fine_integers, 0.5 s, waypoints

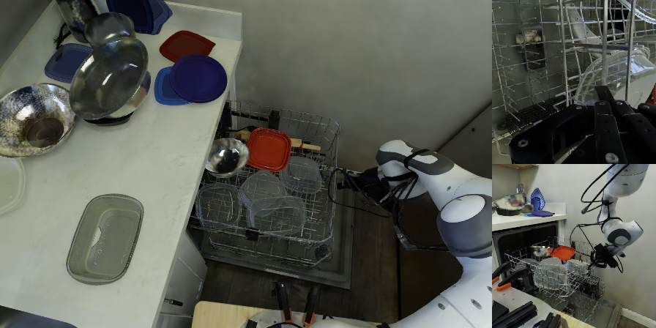R 578 -105 -251, 4 64 -77, 11 76 64, 0. Camera 88 197 825, 45 5 -89, 11 -99 0
57849,-10492,-25054,-1860,-29461,-10661,0

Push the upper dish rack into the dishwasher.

59177,-10405,-25960,-1395,-29787,-10838,0
